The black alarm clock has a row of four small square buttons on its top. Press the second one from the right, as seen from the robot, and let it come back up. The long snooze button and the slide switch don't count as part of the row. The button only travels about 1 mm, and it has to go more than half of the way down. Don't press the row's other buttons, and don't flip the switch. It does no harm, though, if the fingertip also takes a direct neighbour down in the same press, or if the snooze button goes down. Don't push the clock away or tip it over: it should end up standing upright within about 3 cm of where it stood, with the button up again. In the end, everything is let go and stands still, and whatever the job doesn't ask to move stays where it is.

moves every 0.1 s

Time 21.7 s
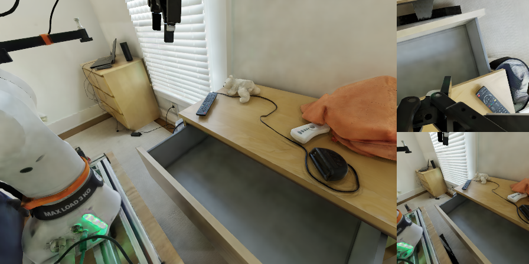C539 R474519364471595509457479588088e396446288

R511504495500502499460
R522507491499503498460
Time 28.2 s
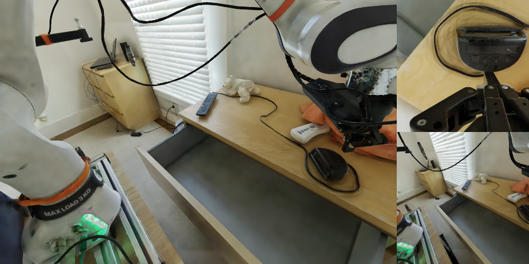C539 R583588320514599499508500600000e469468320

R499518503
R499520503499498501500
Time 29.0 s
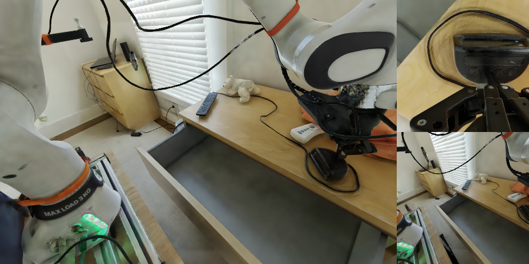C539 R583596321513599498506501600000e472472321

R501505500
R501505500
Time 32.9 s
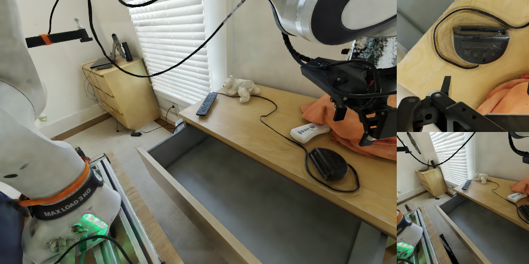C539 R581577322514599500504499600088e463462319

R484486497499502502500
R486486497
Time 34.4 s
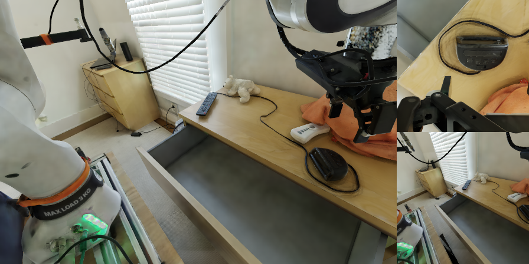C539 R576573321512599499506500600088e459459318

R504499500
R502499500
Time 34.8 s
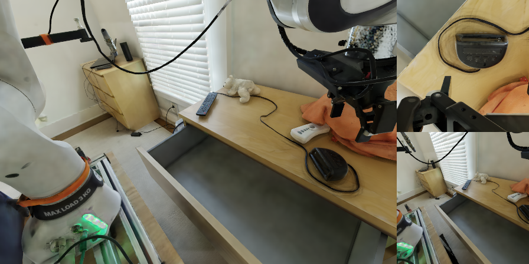C539 R577573321513599499506500600088e459460318

hold
hold
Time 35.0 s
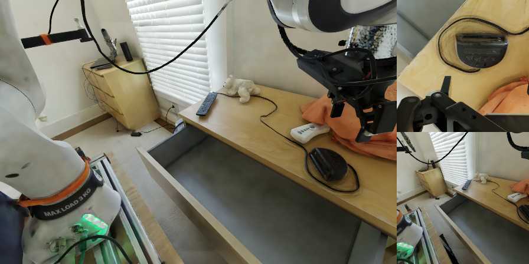C539 R577573321513599499506500600088e459460318

hold
hold
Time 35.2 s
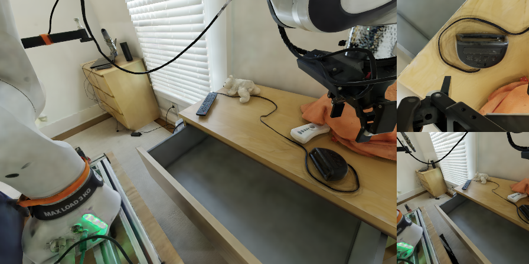C539 R577573321513599499506500600088e459460318

hold
hold
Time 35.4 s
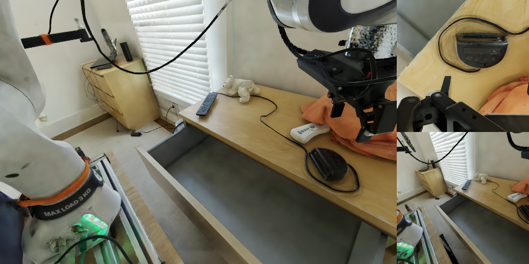C539 R577573321513599499506500600088e459460318

hold
hold
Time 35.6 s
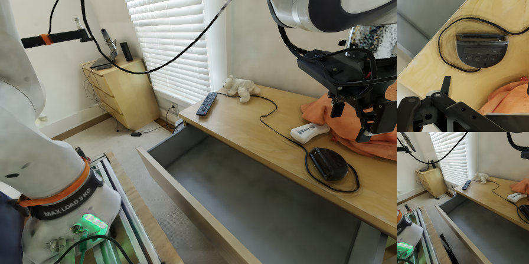C539 R577573321513599499506500600088e459460318

hold
hold
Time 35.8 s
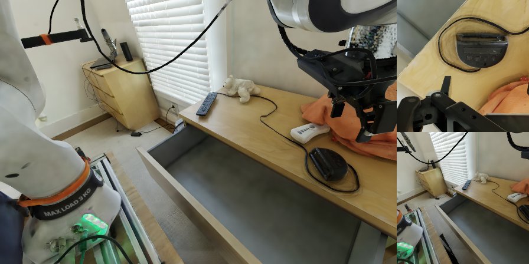C539 R577573321513599499506500600088e459460318

done
